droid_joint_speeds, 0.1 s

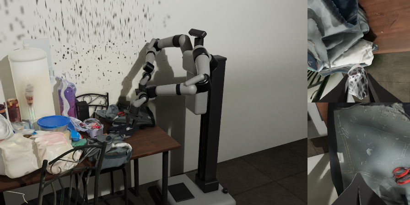R joints -66 58 -82 -127 22 66 -37, 322 -153 161, 0 0 -100, 98 -17 0, 0. L joints -42 53 -50 -107 -30 31 -64, 525 223 160, 31 4 -95, -94 16 -30, 24. Camera 911 1702 867, -32 -88 -34, -94 34 0

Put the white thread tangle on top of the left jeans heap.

[0.00, 0.00, 0.00, 0.00, 0.00, 0.00, 0.00, 1.00, -0.08, -0.87, 0.36, 1.17, -0.48, -0.47, 0.15, 0.79]
